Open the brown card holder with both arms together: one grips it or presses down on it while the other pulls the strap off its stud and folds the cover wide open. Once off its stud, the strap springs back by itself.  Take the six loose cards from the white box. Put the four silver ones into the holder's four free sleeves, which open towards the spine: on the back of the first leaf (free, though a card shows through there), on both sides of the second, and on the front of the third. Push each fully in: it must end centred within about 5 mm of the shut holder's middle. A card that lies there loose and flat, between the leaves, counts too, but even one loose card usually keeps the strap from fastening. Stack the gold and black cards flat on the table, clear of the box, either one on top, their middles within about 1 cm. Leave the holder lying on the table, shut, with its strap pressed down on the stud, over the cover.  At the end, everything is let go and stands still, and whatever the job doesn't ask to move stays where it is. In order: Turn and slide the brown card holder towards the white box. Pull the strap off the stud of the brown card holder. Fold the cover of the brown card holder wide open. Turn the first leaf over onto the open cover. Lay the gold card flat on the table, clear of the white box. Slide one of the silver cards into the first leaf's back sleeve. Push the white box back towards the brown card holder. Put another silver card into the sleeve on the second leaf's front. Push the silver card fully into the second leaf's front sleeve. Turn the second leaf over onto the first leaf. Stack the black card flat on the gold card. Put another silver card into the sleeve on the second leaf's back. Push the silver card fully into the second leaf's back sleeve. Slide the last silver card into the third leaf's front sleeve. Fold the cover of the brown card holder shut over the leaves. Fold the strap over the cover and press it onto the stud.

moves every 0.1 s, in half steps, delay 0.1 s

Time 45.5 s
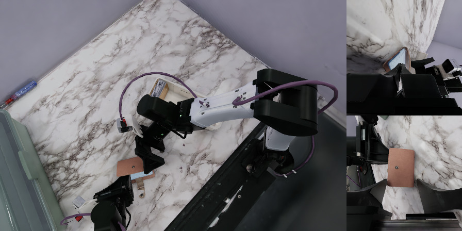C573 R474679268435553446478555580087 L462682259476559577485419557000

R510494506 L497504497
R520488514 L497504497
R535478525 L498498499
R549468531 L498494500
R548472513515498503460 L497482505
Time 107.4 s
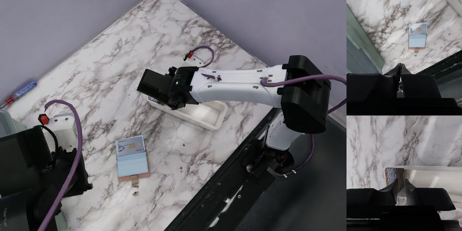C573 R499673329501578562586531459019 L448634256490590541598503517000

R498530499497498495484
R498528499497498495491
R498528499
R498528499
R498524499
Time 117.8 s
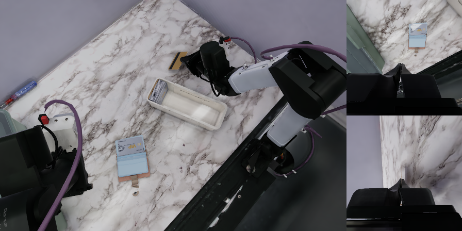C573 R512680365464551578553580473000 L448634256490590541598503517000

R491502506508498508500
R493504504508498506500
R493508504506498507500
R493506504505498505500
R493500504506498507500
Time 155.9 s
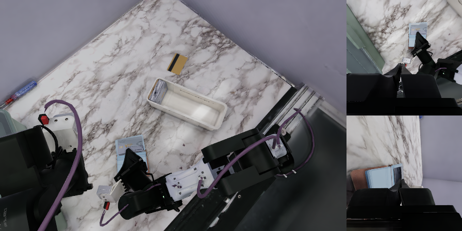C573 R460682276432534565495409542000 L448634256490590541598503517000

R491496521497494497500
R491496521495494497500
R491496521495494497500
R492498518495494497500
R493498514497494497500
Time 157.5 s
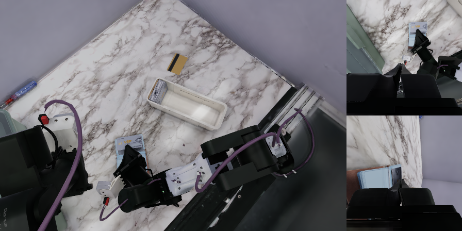C573 R459682279431534564494410542000 L448634256490590541598503517000

R493494520
R494494518
R494494518
R494494516
R494494516
R494494516
R494494516
R494492516498498499536
R494488518498498499536
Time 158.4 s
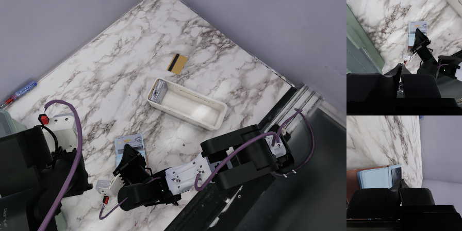C573 R458682279431535563493410543003 L448634256490590541598503517000

R497484511500500498530
R499488496
R502488481
R504484472
R506458464
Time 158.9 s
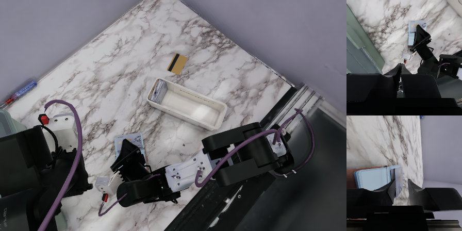C573 R458682281431536562493411544035 L448634256490590541598503517000

R509432459
R520420481486520510465
R525410508471540524465
R524396541456562539476
R527390559450574547500
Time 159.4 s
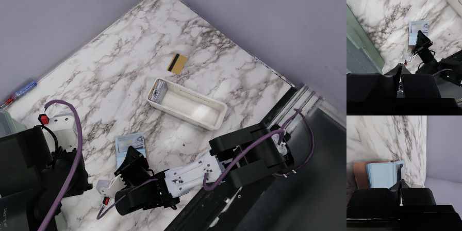C573 R462681278437545563492415552001 L448634256490590541598503517000

R537394575450580547500
R543404576451582545500
R546410571451580543500
R542410564451578543500
R542414562449578543500
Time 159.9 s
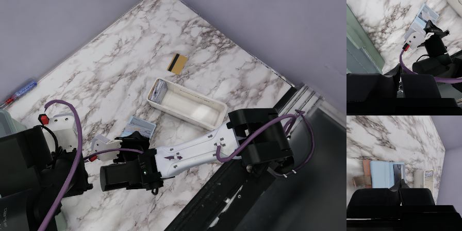C573 R469671293463558572541441569000 L448634256490590541598503517000

R542416562451576543500
R542424562451576543500
R541432560450574541500
R539440559450572541500
R534446556451572543500
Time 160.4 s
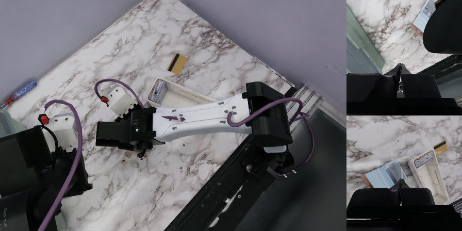C573 R478668306483574565578470555000 L448634256490590541598503517000

R529452553453570544500
R523456552454570546500
R519458553454568546500
R524464558455568542500
R527470559454568540500
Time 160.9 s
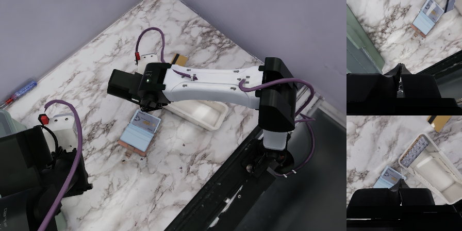C573 R485669317492590542599501516000 L448634256490590541598503517000

R530478556454566538500
R530482555453566536500
R527482553455564536500
R513482536472544529500
R500488518488522519500
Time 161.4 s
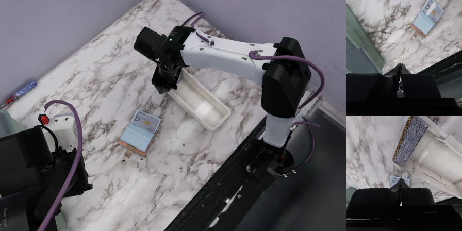C573 R493672328489598514593515466000 L448634256490590541598503517000

R491486504503504514500
R482478502509496512500
R481472507513494511500
R482468509515494511500
R482466511515494511500
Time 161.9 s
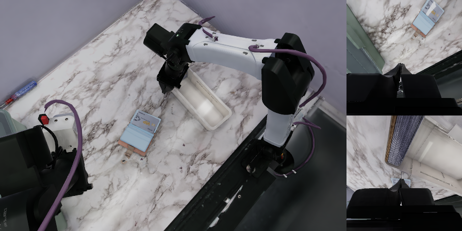C573 R495675329487599507588515455000 L448634256490590541598503517000

R484466510515494511500
R484466510514492509500
R486466510514492509500
R486466510514492509500
R488470509512494507500
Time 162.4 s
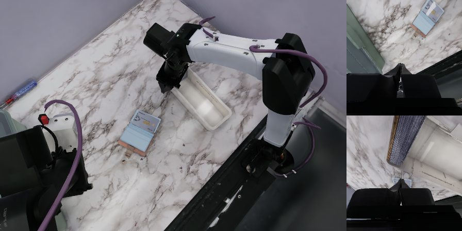C573 R494674329485599508588517455000 L448634256490590541598503517000

R492480508511494503500
R498494507506496501500
R499502506
R499500504
hold
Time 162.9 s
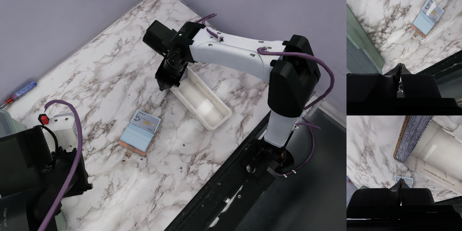C573 R493671330482598513589521459000 L448634256490590541598503517000

hold
hold
hold
hold
hold
hold
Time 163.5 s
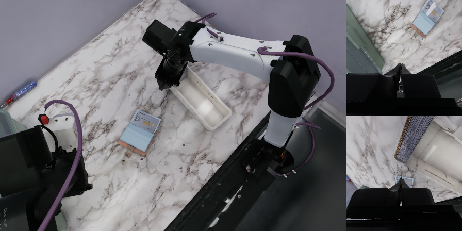C573 R493670330482597513589522459000 L448634256490590541598503517000

hold
R499490494 L510524514508512498540
R496476491 L519550528516526498540
R498476490 L521548528516526498537
R501470485 L528544540526534498507
R505470480497502495500 L531534558537542499500
R508474482497502495500 L528522549533536498500
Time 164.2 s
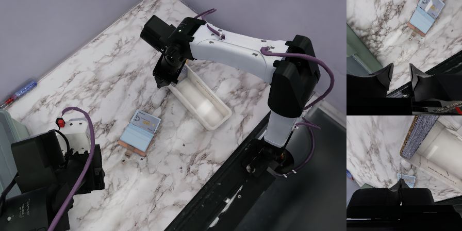C573 R491666330480597514589524460000 L450645257496590544600500508043

R506468484497502495500 L531530552534540498500
R511466485497504495500 L533534562539544499500
R512472489497504495500 L531530550533536498500
R511470487497504495500 L535534551533540498500
R513468485497504495500 L535532559539544499500
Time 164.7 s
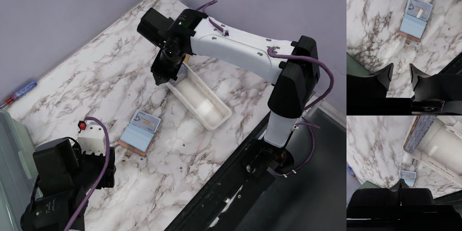C573 R491660330480597514589524461000 L455656262508584554599498488043

R511472487497504495500 L531528550533538498500
R509482487497504497500 L534542547530538497500
R512496489495504495500 L534544554533538498500
R512504489495504495500 L535558553530538497500
R510502489497504495500 L533568543522530497500
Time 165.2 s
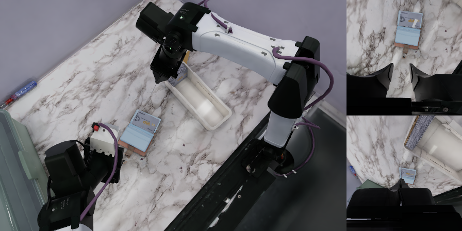C573 R491656329481597514589523461000 L458664269519575563596500470043

R508502492497504497500 L525558537516522498500
R506502492 L520542532514516499500
R505500495 L517532527512512499500
R503500495 L515530521510510498500
L516530515507508496500
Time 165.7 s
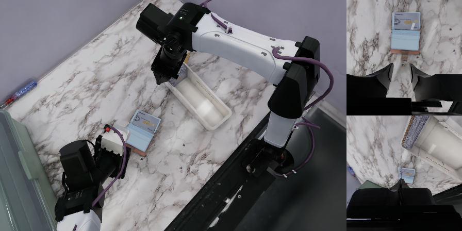C573 R492656328483598513589521459000 L460674273524571566593503463043

L517530512505508497500
L517528510503508497500
L517528510503508497500
L516528508503508495500
L515526504503508495500
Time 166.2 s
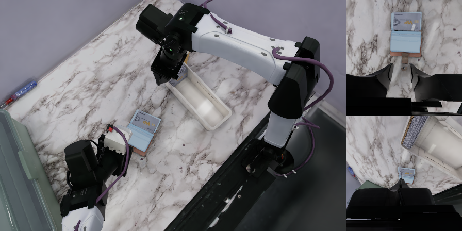C573 R492656328483598513589521459000 L461677275525570567593503462043

L515520503501508496500
L515514503501506496500
R502504500 L515510503501506496500
L515510503501506496500
L515512501501506496500
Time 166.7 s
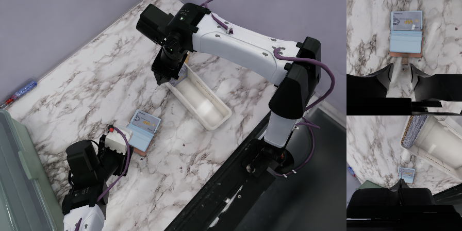C573 R492656328483598513589521459000 L461679275525570567592503462043

L513510501501506498500
L510508500
L506504499
hold
hold
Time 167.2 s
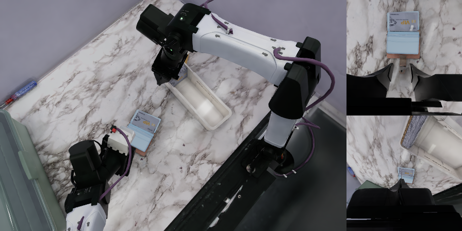C573 R492656328483598513589521459000 L463680275528569567591502459043

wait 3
L500508500
L502516500500502500500
L504522501
L502518501
L503516503
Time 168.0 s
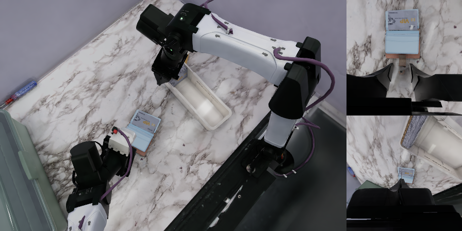C573 R492656328483598513589521459000 L463682275529569566591502459043

L504514507
L504514509
L503516505
L503516503
L500510502
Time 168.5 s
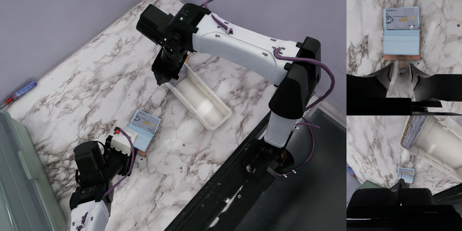C573 R492656328483598513589521459000 L463685276529569566591502458043

L500506502
hold
hold
hold
L500502500498500500494
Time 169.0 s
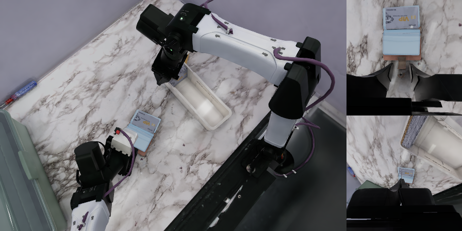C573 R492656328483598513589521459000 L463686276529569567591503458043

L500502500498500499494
L500500500498500500488
L500498500498500500488
L500496502500500500488
L500496500500500500488
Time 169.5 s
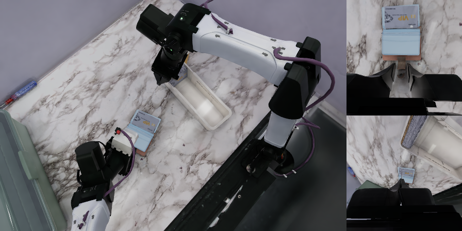C573 R492656328483598513589521459000 L464686276529569566591502458027

L498496500500500500488
L498496500500500500488
L499496502500500500489
L498496500500500500494
L498496500500500500494
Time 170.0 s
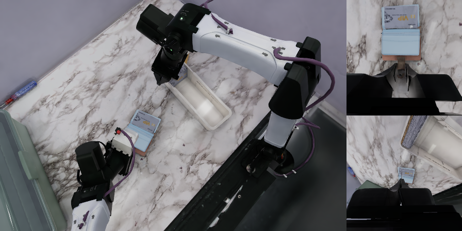C573 R492656328483598513589521459000 L464686276529569566591502458020

L499496502500500500494
L499496502500500500504
hold
hold
hold
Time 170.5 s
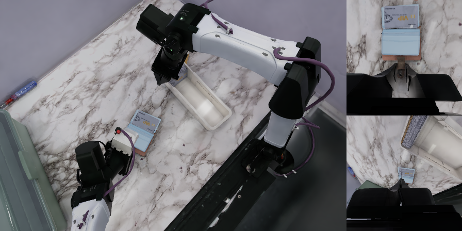C573 R492656328483598513589521459000 L464686276529569566591502458020

hold
L500498498502496500500
L501496496502494500500
L505496486502484500500
L509498479502476500500
L513498468502464500500
L513496460500456500500
L512496456500448500500
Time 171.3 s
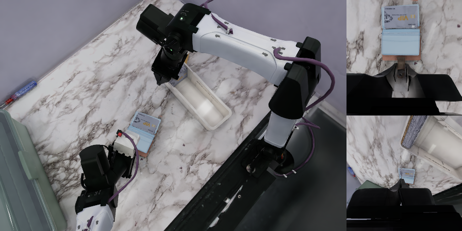C573 R492656328483598513589521459000 L466686273525569568593501464020

L508496455502442500500
L504496456502438501500
L502496456504436501500
L498496457504436501500
L494496460506436501500
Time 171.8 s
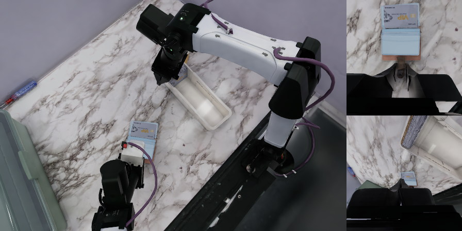C573 R492656328483598513589521459000 L471686265507571570599501489020

L489496470506448501500
L486496475506452501500
L484494475507456502500
L486496475505458503500
L486496477505466503500
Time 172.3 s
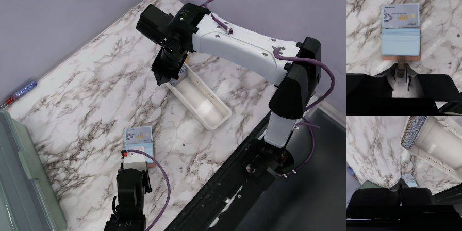C573 R492656328483598513589521459000 L474686260491571570599501512020

L486496477505466503500
L486496475505468503500
L487496472505468505500
L486498475503470505500
L484498477503472505500
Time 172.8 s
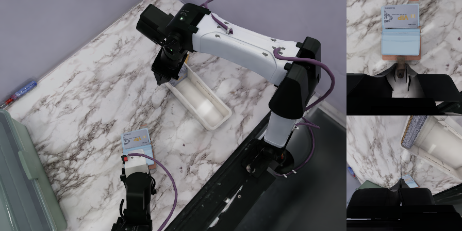C573 R492656328483598513589521459000 L475686258484571569598501522020

L481498482505476505500
L480496484505480505500
L480498484505484505500
L480498486503486505500
L483498488503486505500
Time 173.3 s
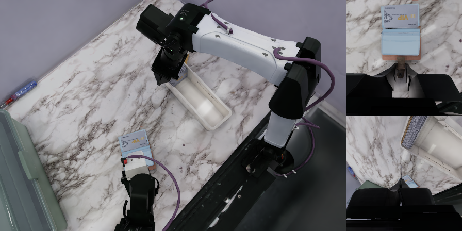C573 R492656328483598513589521459000 L475686257480571568596501527020

L483498488503488505500
L485496489503488505500
L488496495503492503500
L492496500503496503500
L497496503
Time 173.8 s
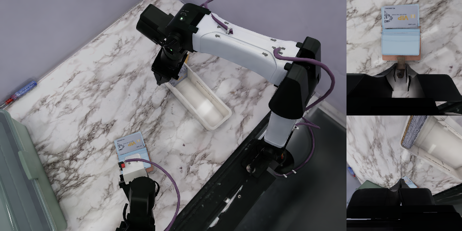C573 R492656328483598513589521459000 L473686255475570567595502533020

L499498502
L501496504
L501496504
L501496506
L501498506
L501498504
L501498504
L501498504
hold
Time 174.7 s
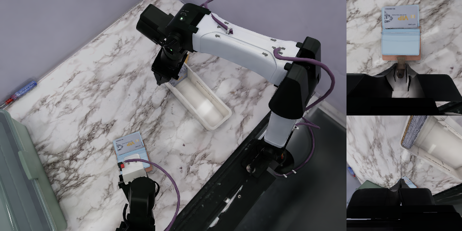C573 R492656328483598513589521459000 L473686255474569568594503533020

hold
hold
L502500500500500498527
L502500500500500498527
L502502500500500498522
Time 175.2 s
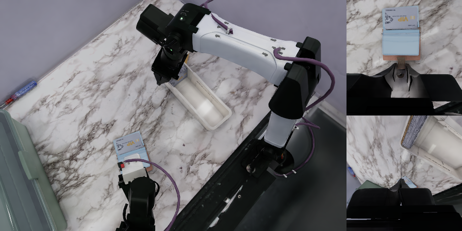C573 R492656328483598513589521459000 L473685255474568568594503533044

hold
hold
L503502497
L503502497
L501502498
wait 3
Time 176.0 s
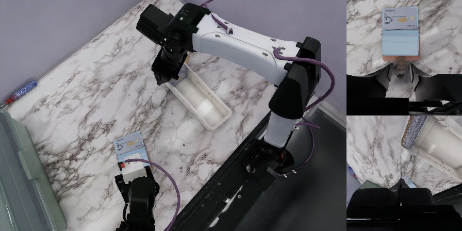C573 R492656328483598513589521459000 L473685255475568568594502533046

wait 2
L500488498
L500474498
L488436495
L476402495
L460380497498500499500
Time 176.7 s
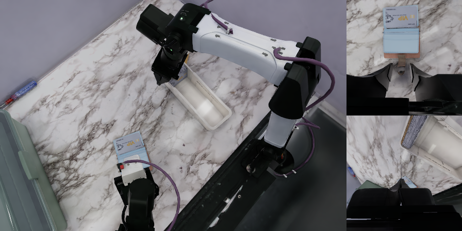C573 R492656328483598513589521459000 L473682254475569568594502533046

L446378490489502498500
R494508483514480490500 L442396481475504498500
R488516466529462483500 L442412471464506494500
R483524448541444476500 L444420466457508492500
R482528441549434472500 L444424466454510490500
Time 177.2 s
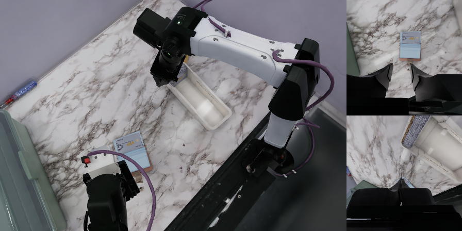C573 R491657325485597518593520468000 L461655256474570567593499536046

R484526450553432471500 L446434466450510489500
R485520464557434472500 L450438463448512488500
R484516469559434471500 L449434461449512486460
R484518469561434471500 L451430460449510486460
R484518467561434471500 L472462461460510487466
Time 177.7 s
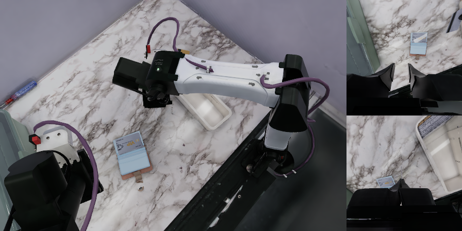C573 R487662312489592538599506514000 L447634255477582553593502536019

R482522467561434471500 L495496462467510490500
R478520468561434471500 L513528462473510490500
R474520469561434471500 L513526476480508493500
R471520466563434470500 L506520492488506495500
R469524464562434468500 L504516499491504496500
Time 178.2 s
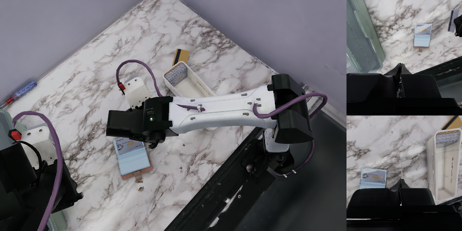C573 R483665301481579558583481553000 L444629250481589543594503534000

R466524461562434468500 L500514502493504498500
R461520460563436470500 L501508504
R457514459563436472500
R454510456563434472500 L499492502
R449506453563434472500 L499492502
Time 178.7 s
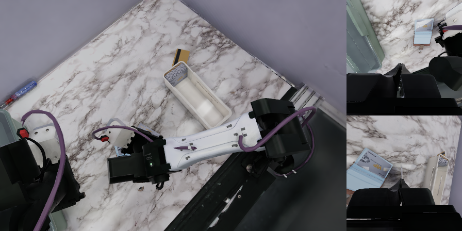C573 R477669289466564569549449571000 L445632250484591539595503532000

R447504449564434474500 L499494502
R444502446564434474500
R445502441562434475500
R444500439562434475500
R444500437560434477500
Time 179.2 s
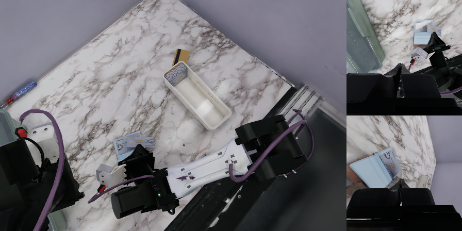C573 R469672277445550567507422563000 L444631250484590540595503532000

R455510457546454485500
R467520475531472492500
R477524491518490500500
R487528499511496503500
R494520499507500504500
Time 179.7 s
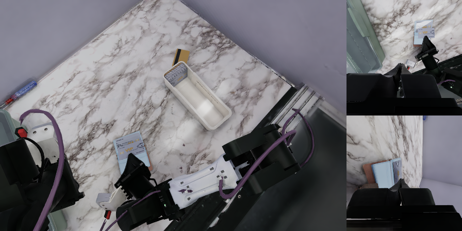C573 R463676270433543561484412544000 L444631250484590540595503532000

R496514501505502505500
R496506499503502505500
R498504499503504505500
R498506500
R500506500
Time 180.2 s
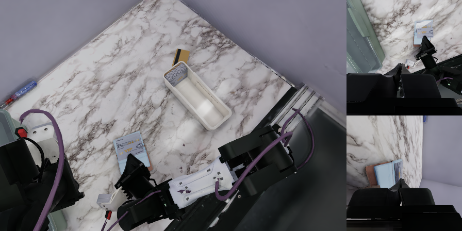C573 R463677270432542561485411544000 L444631250484590540595503532000

R500506500
hold
R499498496
R499496496
R499498496
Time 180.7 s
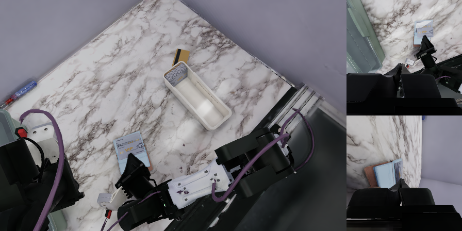C573 R463677271433540563486410542000 L444631250484590540595503532000

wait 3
R496508499
R496514499
R494520499
R494516499
R494512499
